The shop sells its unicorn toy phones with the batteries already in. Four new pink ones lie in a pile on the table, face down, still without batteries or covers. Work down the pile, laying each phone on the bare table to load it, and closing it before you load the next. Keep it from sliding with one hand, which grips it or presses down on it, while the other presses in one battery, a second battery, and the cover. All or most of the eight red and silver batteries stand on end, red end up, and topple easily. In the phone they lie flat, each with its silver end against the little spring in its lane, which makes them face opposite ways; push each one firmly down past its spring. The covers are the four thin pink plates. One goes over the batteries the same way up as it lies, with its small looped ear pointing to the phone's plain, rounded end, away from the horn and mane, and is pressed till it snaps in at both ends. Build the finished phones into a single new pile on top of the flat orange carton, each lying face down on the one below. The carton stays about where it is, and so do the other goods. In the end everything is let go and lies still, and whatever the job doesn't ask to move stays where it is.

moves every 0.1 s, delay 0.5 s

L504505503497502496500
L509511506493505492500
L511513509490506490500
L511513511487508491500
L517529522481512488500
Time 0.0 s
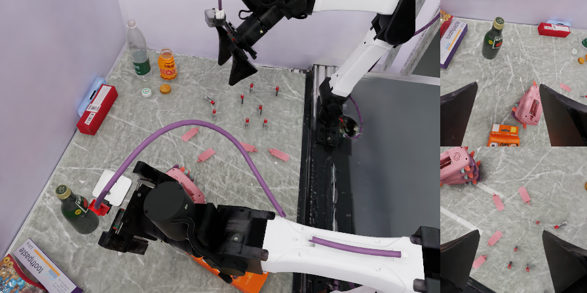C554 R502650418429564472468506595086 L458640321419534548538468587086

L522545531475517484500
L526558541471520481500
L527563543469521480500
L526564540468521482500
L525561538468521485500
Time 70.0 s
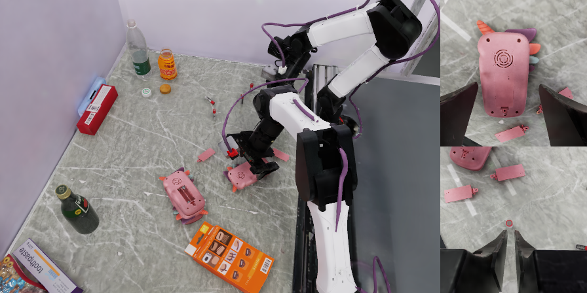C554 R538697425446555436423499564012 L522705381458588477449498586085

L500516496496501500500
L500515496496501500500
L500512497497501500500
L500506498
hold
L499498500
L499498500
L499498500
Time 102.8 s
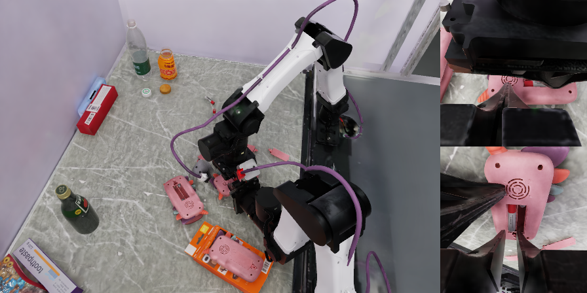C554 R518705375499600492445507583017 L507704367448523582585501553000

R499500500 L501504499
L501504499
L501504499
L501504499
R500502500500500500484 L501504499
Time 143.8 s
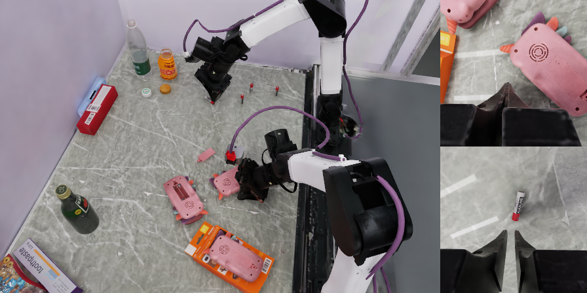C554 R495705449467592522556500583012 L513705358429570506524516596000

R503502500 L498485526515466492500
R503502499 L496487528516466492500
R503502499 L493489530516467493500
R502501499 L491492531518472495500
L489494533519476496500
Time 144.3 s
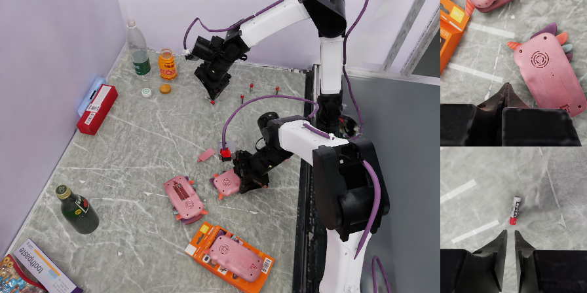C554 R494704451466591525559500581012 L515702361437575482492516598000

L487494531519483499500
L483493534518489502500
L483494532517494504500
L484495531516496505500
L484495529515497505500
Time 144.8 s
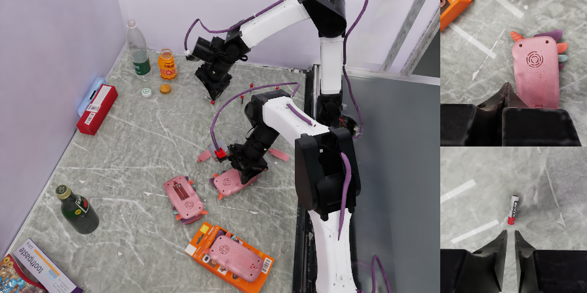C554 R495705451467591525559499581012 L516699365455582465459516590000

L484495529515498505500
L483495529515498505500
L483495530515498506500
L484496529515499506500
L487498526513499505500
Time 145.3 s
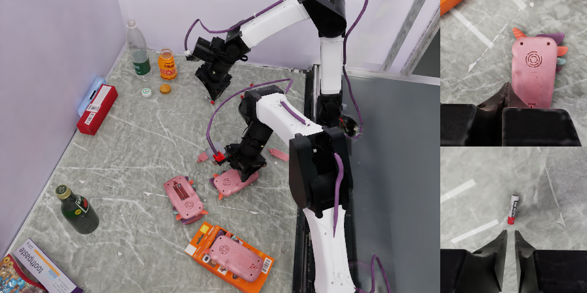C554 R495705451467591525559499581012 L516699366462585463450515585000

L490500522511500504500
L492499518509500503500
L494499514507500503500
L496498510505500502500
L498498505
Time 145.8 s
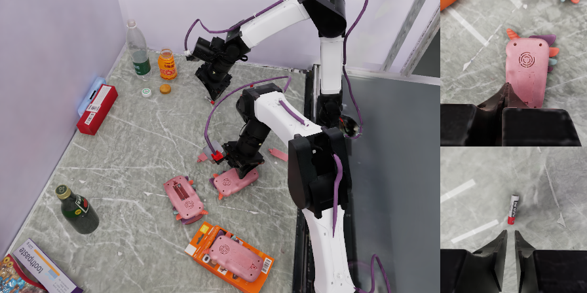C554 R495705451467591525559499581012 L514698369462586466448510585000

L500498502
L500498500
L501497499
L501497498
L501497498
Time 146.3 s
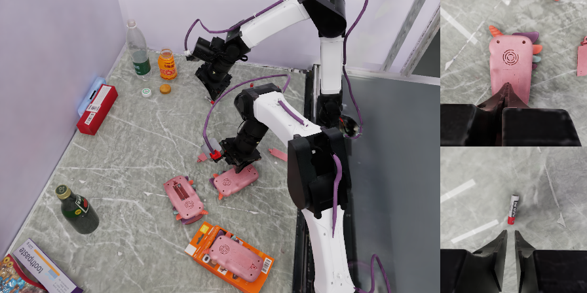C554 R495705451467591525559499581012 L512698373459587473447502585000

L501498498
L501498498
L501498498
L501498499
L501498499
L500500500500500500540
L500501502501500501540
L499506502501500501540
L499511503501500501540
L499515503501501501540
L500519502501501500530
L500521502501501500508
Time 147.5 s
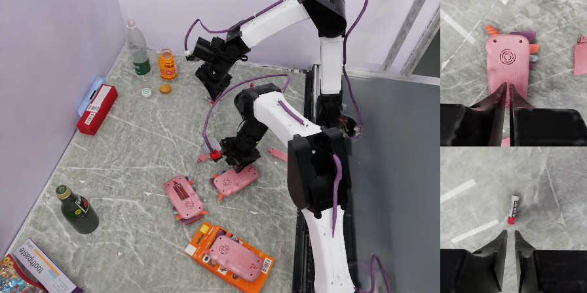C554 R495705451467591525559499581012 L512699374459587474447501585022

L500522502
L500521503
L500521502500500500500
L500519501
L501520500
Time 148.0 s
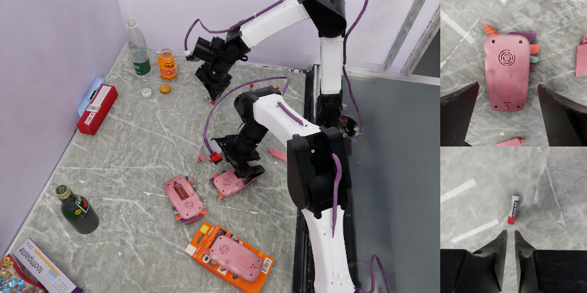C554 R495705451467591525559499581012 L512701374459587474447500585084

L502520497497501499500
L502519497497501499500
L502516498497501499500
L502516498497501499500
L502516497497501499500
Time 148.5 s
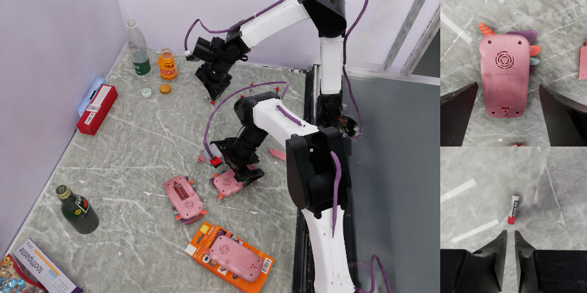C554 R495705451467591525559499581012 L511705375458588476447498585085

L502516497497501499500
L502516497497501499500
L502515498497500499500
L501512499
L501509499
L501503500
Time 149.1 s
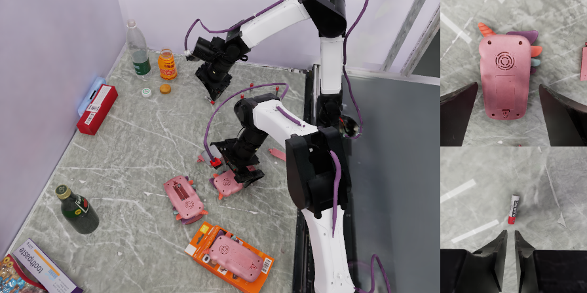C554 R495705451467591525559499581012 L511706375458588476447498585085

L500498501
L500498501
L500498500
L500498500
L500498500
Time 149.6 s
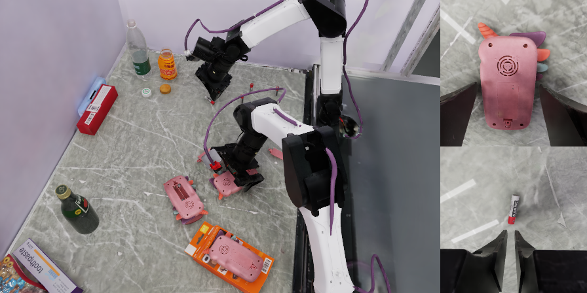C554 R495705451467591525559499581012 L512710374459587473447502585085

L500498500
L500498500
L500498500
L500498500
L500498500500500500460
L500498500500500500460
L500498500500500500460
L500498500500500500460
L500498500500500500460
L500498500500500500460
L501492497499501500490
L502487493497501499490
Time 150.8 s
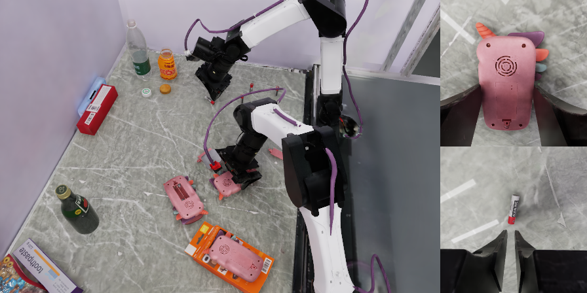C554 R495705451467591525559499581012 L512710374459587473447501585067

L500474495499504499490
L497461497501508500490
L492455495504524502490
L488452490506538504490
L488459467504549504490
L486467455503553504490
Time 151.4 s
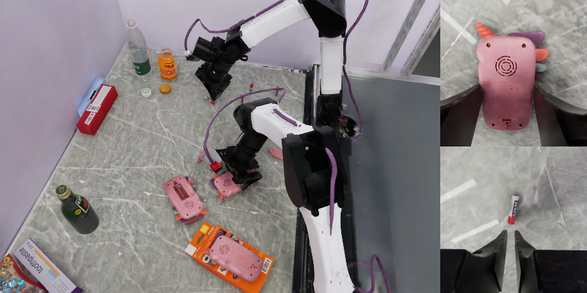C554 R495705451467591525559499581012 L512710373460587472447503585067

L487476444501555504490
L490481443501556503490
L493486442502554502490
L494488442503553502490
L492493450505545503490
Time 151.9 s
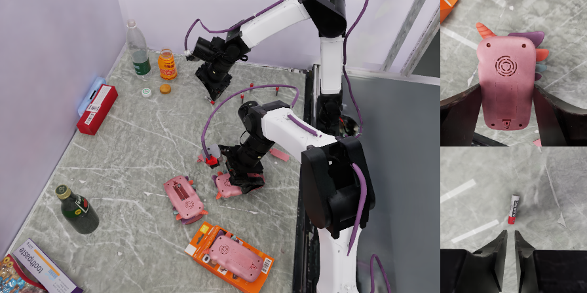C554 R495705451467591525559499581012 L513699365455588484471503596067

L491497458505538504490
L491503475505528504490
L490507486505520504490
L491508496504513503490
L491506500504508503490
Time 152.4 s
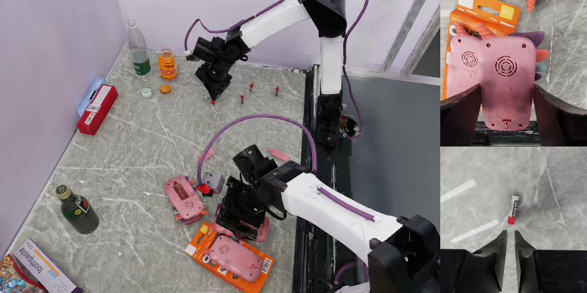C554 R495705451467591525559499581012 L513692330457589510530504595067

L490501506505505504490
L490498509506504505490
L490496510506503505490
L490496510506503505490
L490496510505503504490
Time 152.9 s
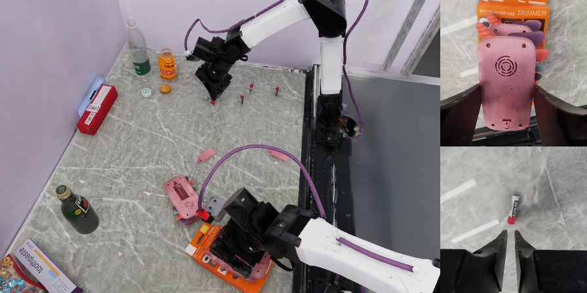C554 R495705451467591525559499581012 L512694314461590519550503586067

L490497510505503504490
L491497509505502504490
L492498507504501503490
L495499504502501502490
L497499502
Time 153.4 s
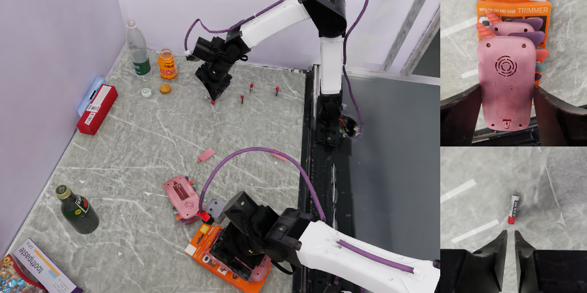C554 R495705451467591525559499581012 L512695314461590520552503585067

hold
hold
hold
hold
L500501500
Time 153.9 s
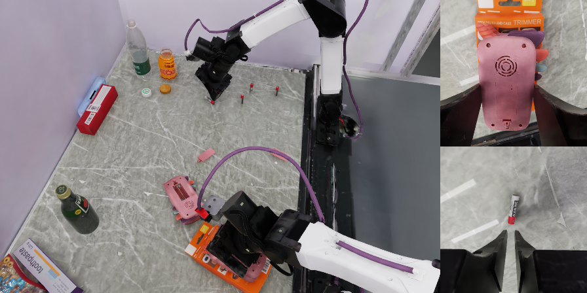C554 R495705451467591525559499581012 L510694316459588525554501584067

L498502501500500501490
L498505501
L498507501
L499509500
L500509499500499500490
L500506499
L500505499
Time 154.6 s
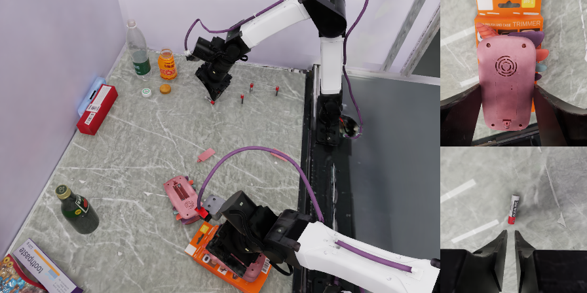C554 R495705451467591525559499581012 L509694316459587526554501584067

L499503499
hold
hold
hold
hold
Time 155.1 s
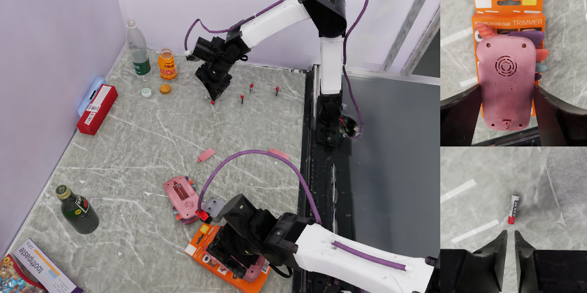C554 R495705451467591525559499581012 L510697316459588526554501584067

hold
L500500500500500499519
L500500500500500499519
L501500500500500499519
hold
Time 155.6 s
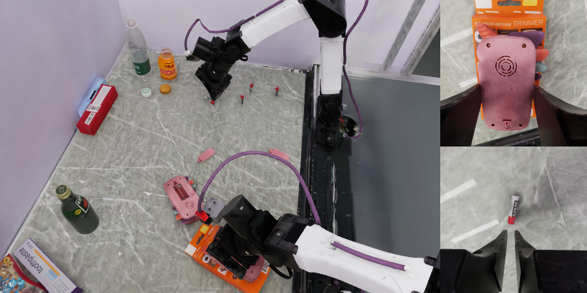C554 R495705451467591525559499581012 L509698316458587526554501584067

hold
hold
hold
L505497497498500498500
L510495494497500496500
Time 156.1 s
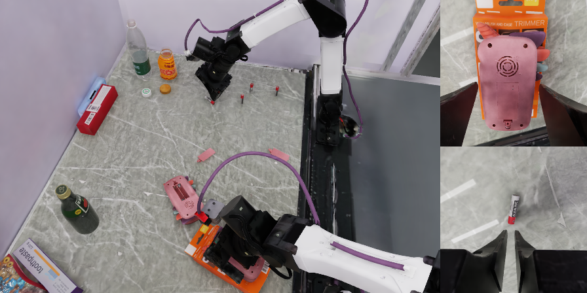C554 R495705451467591525559499581012 L509698316458587525553501585085

L512485493496500496500
L511473494497500497500
L504463499499501500500
L499461502501501502500
L495470507501504502500
L492479512501506502500
L480489530499514500500
L467495547498520498500
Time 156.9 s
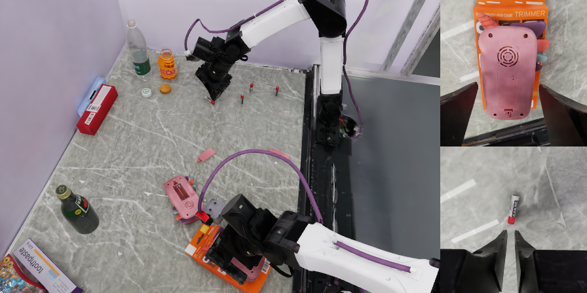C554 R495705451467591525559499581012 L511696315462589523554501584085

L457499559497523497500
L453502564497524498500
L454502563498522499500
L454500563499521500500
L458504558499519500500
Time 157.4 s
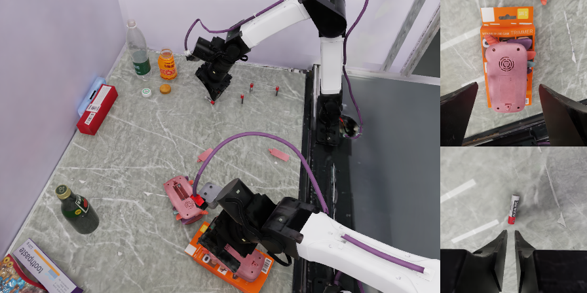C554 R495705451467591525559499581012 L506685320460587528558501581085

L464508551498517498500
L476509538498513498500
L484506528499510499500
L495503516499507499500
L499500511499505499500
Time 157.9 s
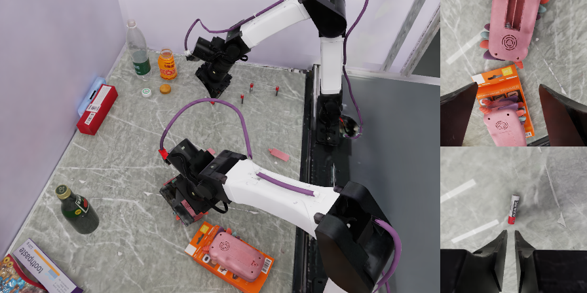C554 R495705451467591525559499581012 L486688344472591532576501565085

L502498508499504499500
L504498506499504499500
L506499504499503499500
L506499503499503499500
L506498503499503499500
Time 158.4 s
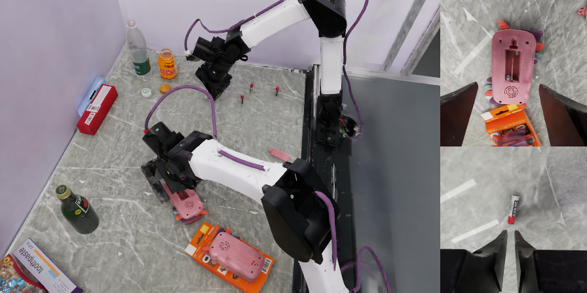C554 R495705451467591525559499581012 L474693357476591534583501556085

L506499503499503499500
L505498503
L503499502
hold
hold
hold
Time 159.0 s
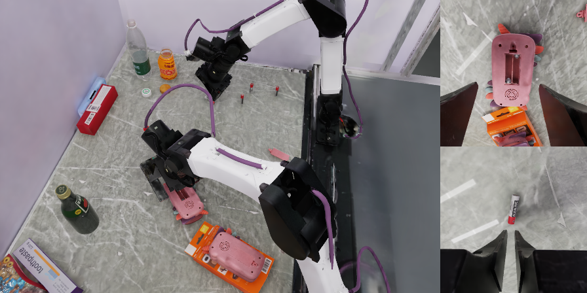C554 R495705451467591525559499581012 L474693358477591534584501555085

hold
hold
hold
L497501502501499501500
L495504504502499502500
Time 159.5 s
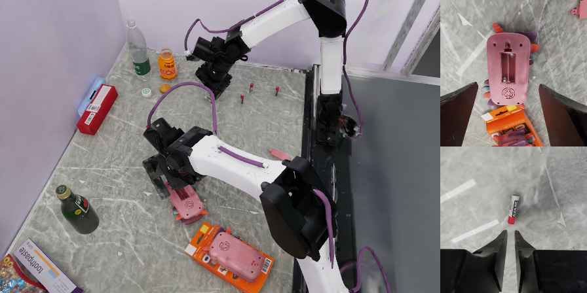C554 R495705451467591525559499581012 L475692359478591534585501553085

L495511505503499502500
L494518506503499503500
L497526504
L499530501501499500500
L500528500
L500523500500499500500
L502517500
L502512499500499500500
L501509498
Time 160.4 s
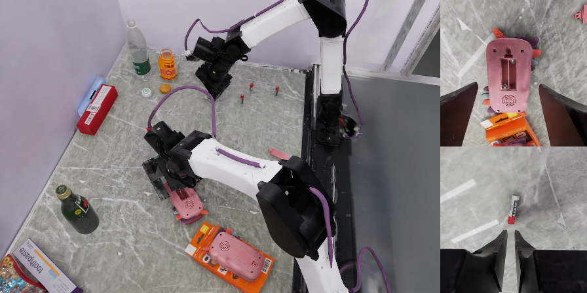C554 R495705451467591525559499581012 L475696359477591535585501553085

L501507499
L501507499
L501507499
L501507499
L501506498
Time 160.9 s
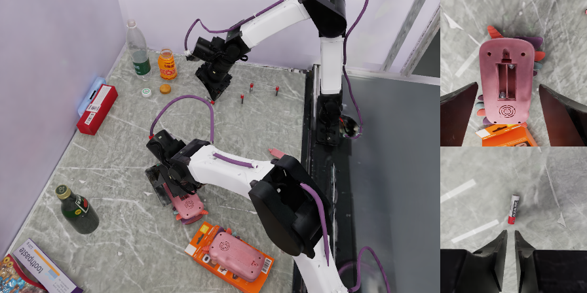C554 R495705451467591525559499581012 L475702359478591534585501553085

L500504499
hold
hold
hold
hold
hold
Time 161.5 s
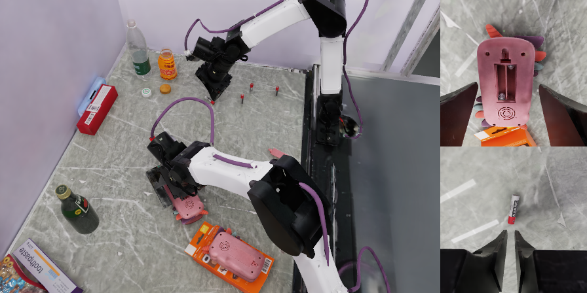C554 R495705451467591525559499581012 L475704359478591534585501553085

L500500499500500499460
L500500499499500499460
L501500499499500499460
L501500500500500499460
L501500499500500500460
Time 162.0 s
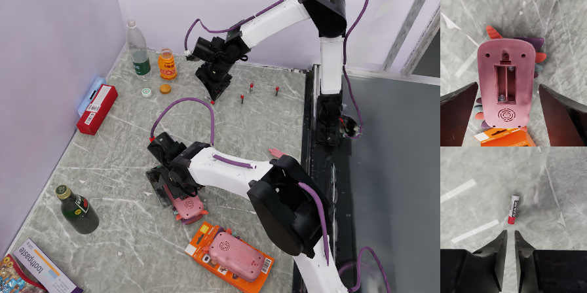C554 R495705451467591525559499581012 L475704359478591535585501553085

L501500499500500500460
L503495498499500499490
L504490497498500498490
L504486497499494498490
L503481499499489499490
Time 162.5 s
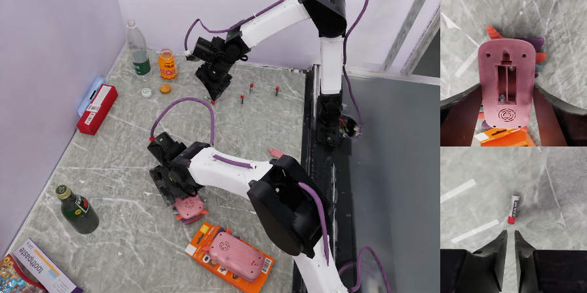C554 R495705451467591525559499581012 L475704359478591535585501553067

L506481503501471501490
L511481506502455503490
L522483508502446504490
L531485507502442504490
L535486505502441504490
L535487502501441504490
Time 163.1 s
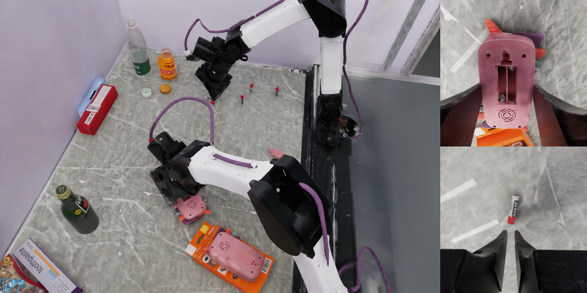C554 R495705451467591525559499581012 L477704358479592532581499558067

L535488499500440504490
L536489497499441504490
L535490500498441505490
L534494502498442505490
L530501504497446504490
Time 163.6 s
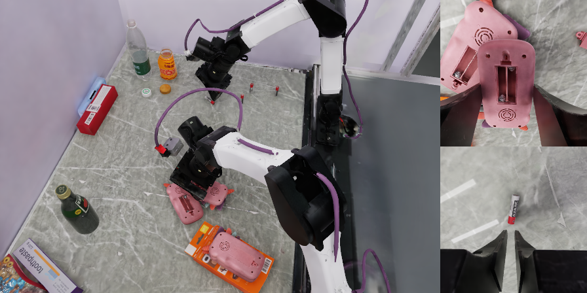C554 R495705451467591525559499581012 L490704364466593514538500592067

L526503504497451504490
L514504505498470505490
L505506505499487505490
L499506498498497505490
L494507495497500504490
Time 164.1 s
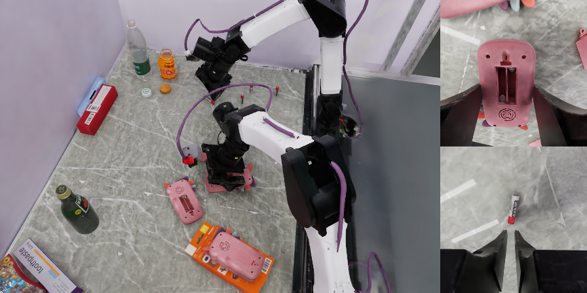C554 R495705451467591525559499581012 L506703371465593491476500597067

L494507492496500504490
L496508489495500503490
L496504489495500504490
L495501490496500504490
L495499491496500504490
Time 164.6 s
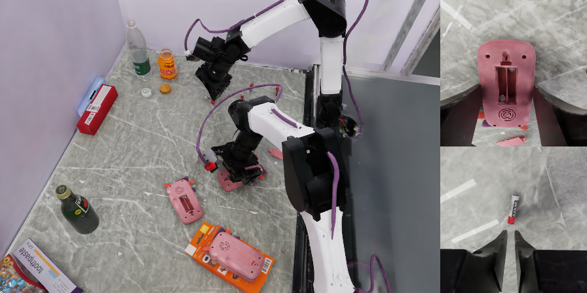C554 R495705451467591525559499581012 L513707376468593482450500587067

L495499491496500504490
L496499491496500503490
L495499491496500504490
L496499492497500503490
L497499494497500502490
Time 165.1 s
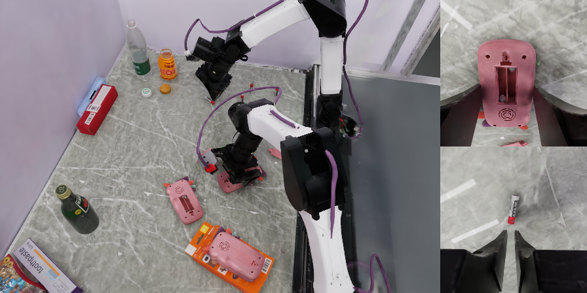C554 R495705451467591525559499581012 L513710376468593482450500587067

L497499494497500502490
L497499494498501502490
L497499494498500502490
L498499494
L499499496
L500499498
hold
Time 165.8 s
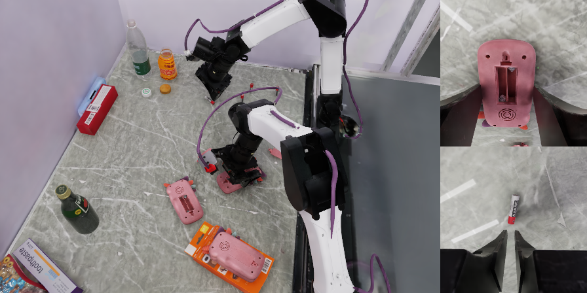C554 R495705451467591525559499581012 L513710376467592481450500587067

hold
hold
hold
R498501501500501500520 L501499500500500499519
R497502502500503501520 L502499500500500499519
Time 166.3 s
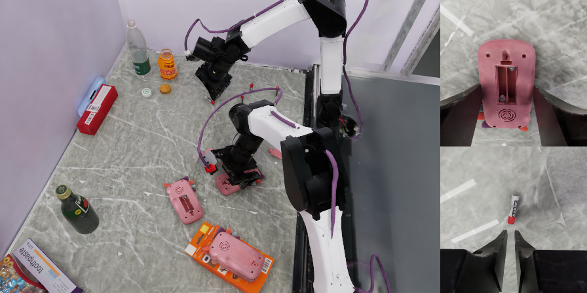C554 R495705451467591525559499581012 L512710374464591479450500587067

R495505504500505501515 L501499500500500499519
R493508506500507501500 L501498503
R492511509501509501500 L500493501501500499500
R490514511501510501500 L500489497499500498500
R488513512501510501500 L499478496
R487511512502510502500 L497467497
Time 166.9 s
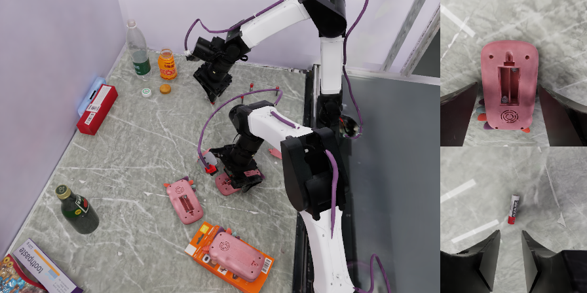C554 R495705451467591525559499581031 L512710373464591478450502587084

R486508511502508502500 L493458508503504503500
R486506510502507503500 L490453517506509507500
R488504509502505502500 L488456525506523517500
R489503508502505502500 L489461529505536526500
R490502507502504502500 L496470527503543530500
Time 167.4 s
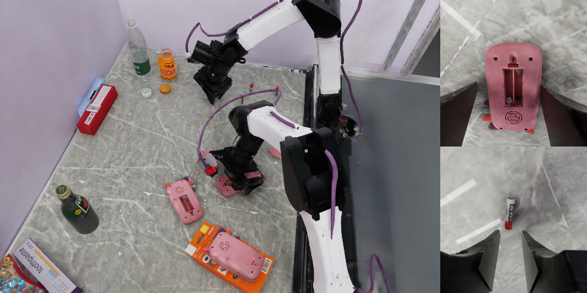C554 R495709452471592526565499576031 L512709371466590474450506586085

R491501507502503502500 L504475529502545530500
R491501506502503502500 L503477530503542528500
R491501506502503502500 L501478530504539527500
R492501505502502502500 L501478530506535525500
R495501504 L502476530508533523500
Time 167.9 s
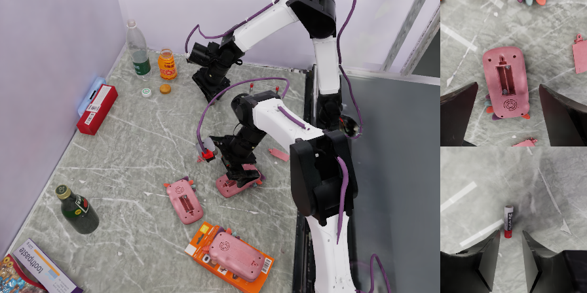C554 R494711453472592527568499573031 L510698372451585482466500594085

R498500503 L503474532513530520500
L505473533516528518500
L506471533518527517500
L507470534519527517500
L510470534520528516500
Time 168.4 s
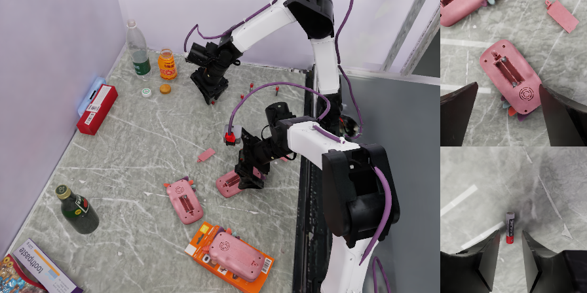C554 R492712454471591529569499572031 L515698372429570509516504599085

L513469534520530515500
L514467535521531515500
L515464535522532516500
L515464533522532516500
L516464531523533516500
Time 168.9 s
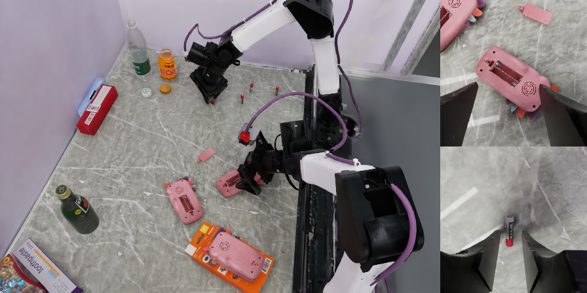C554 R491712455470591530570499571031 L516697372425557534544504590085

L514467528523530514500
L512470524522527512500
L511477522519522509500
L510487518515518507500
L508491514511513505500
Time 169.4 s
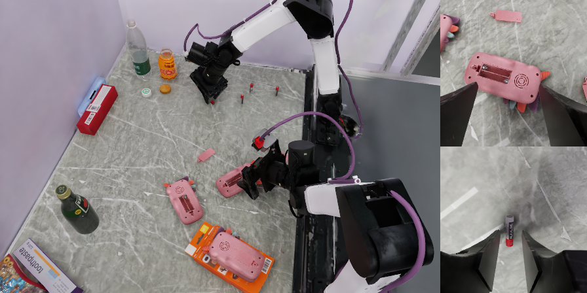C554 R491712455470591530570499571031 L520698373434544561569504572085

L505492512509509504500
L504486513509507503500
L503482514509507503500
L504482514509506503500
L504482514509506503500
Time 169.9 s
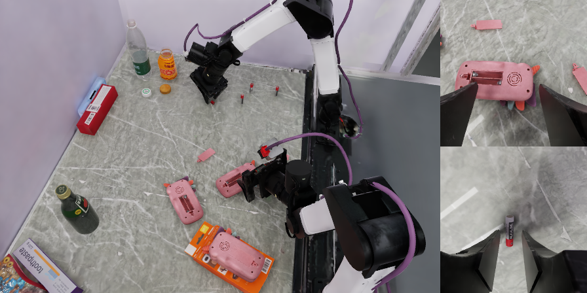C554 R491712455470591530570499571031 L522699373445533577582502558085

L504482514509506503500
L504483514509506503500
L504484512508505502500
L502487510507503502500
L501489507505502501500
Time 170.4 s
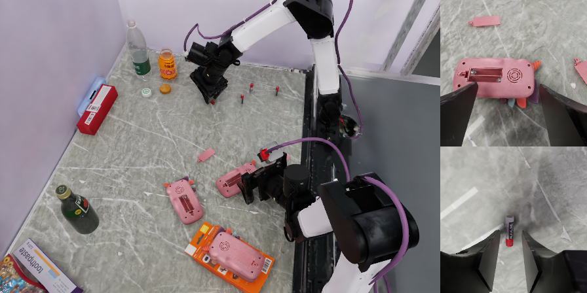C554 R491712455470591530570499571031 L522701373447533578583503555085

L500491505504501501500
L499495503
L499497502
L498498501
L499500500
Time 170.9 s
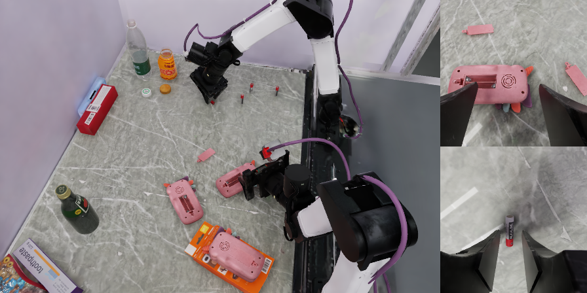C554 R491712455470591530570499571031 L523699375451528582586501551085

hold
hold
R500500499500500500469 L499499500501498500460
R500500499500500500469 L499498501502498501460
R500500499500500499481 L499502500503497501460
